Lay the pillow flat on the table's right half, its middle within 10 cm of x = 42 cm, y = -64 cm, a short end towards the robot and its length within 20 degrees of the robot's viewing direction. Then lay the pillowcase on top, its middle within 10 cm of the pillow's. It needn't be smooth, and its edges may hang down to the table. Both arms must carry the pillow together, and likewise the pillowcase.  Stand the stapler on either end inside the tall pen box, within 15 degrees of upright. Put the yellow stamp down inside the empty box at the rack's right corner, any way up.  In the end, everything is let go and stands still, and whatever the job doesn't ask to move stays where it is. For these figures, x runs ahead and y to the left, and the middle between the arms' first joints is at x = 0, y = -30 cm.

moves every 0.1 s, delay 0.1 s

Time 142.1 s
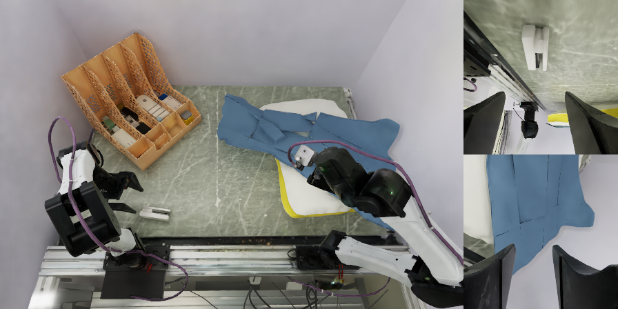C559 R574671339502568574536431563045 L426717332532594489513507599073

L507511498503501494500
L508509499502501494500
L509509498502500494500
L509508498501500494500
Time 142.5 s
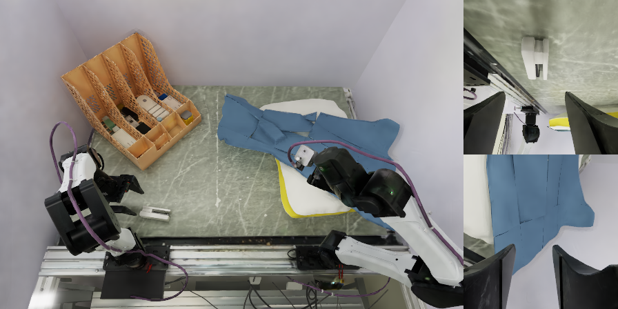C559 R574671339502568574536431563045 L426721333531594490514506599073

L509508497501500494500
L509507497501500494500
L509505497501500494500
L509502497501500494500
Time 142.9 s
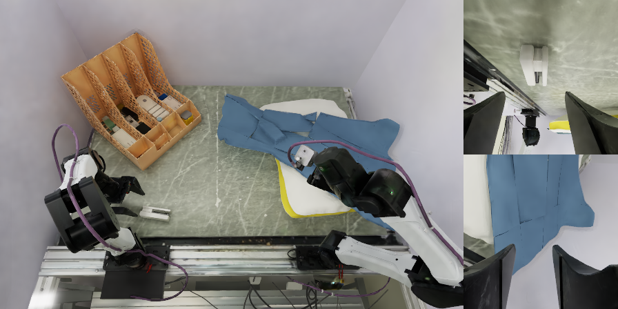C559 R574671339502568574536431563045 L426724333531595490514506599073

L509499497501500494500
L509498496500500493500
L510498495500500493500
L510498495500499493500
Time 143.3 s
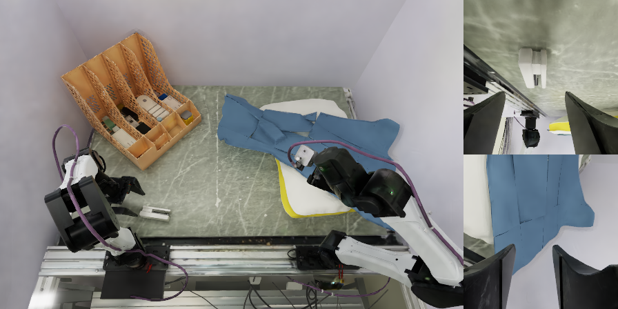C559 R574671339502568574536431563045 L426724333531594491514505599073

L510498495500499494500
L507497497500500496500
L505497498
L503497499
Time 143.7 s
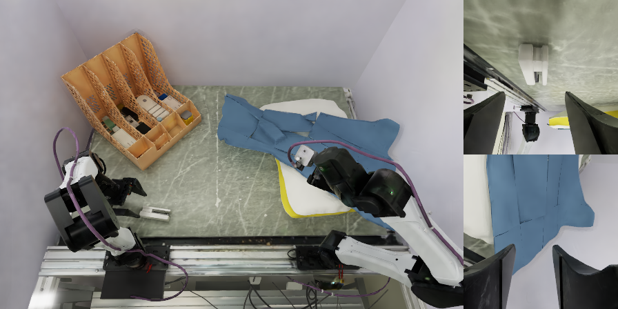C559 R574671339502568574536431563045 L428724332536593491514504599073

L501498498
L500498499
hold
hold
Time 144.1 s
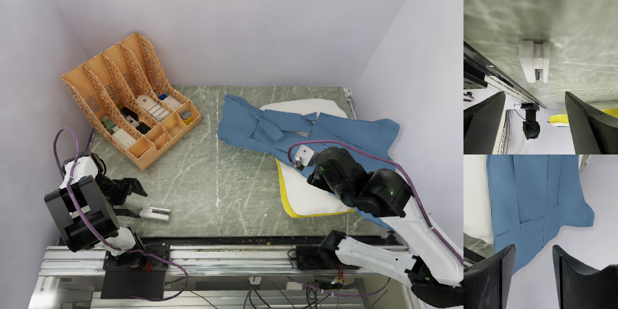C559 R574671339502568574536431563045 L428724332537592490514504599073

hold
hold
hold
hold
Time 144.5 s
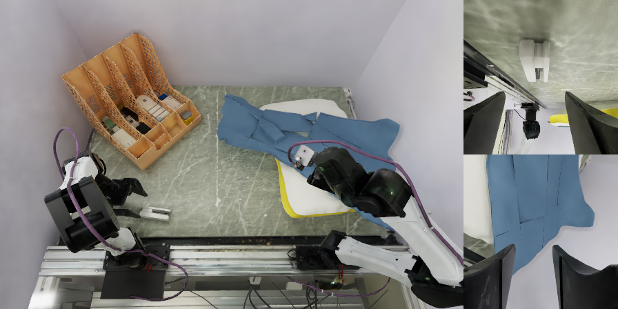C559 R574671339502568574536431563045 L428723332537593491514504599073

hold
L499508501
L499516501
L499522501500499500494
L499526500499499500494
L499525501499499500495
L498520502
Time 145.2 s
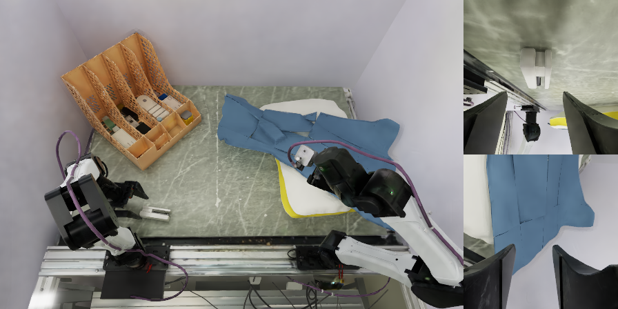C559 R574671339502568574536431563045 L429728331537592490514505599068

L497517503501499501495
L497516502501499501495
L498516501
L498517500
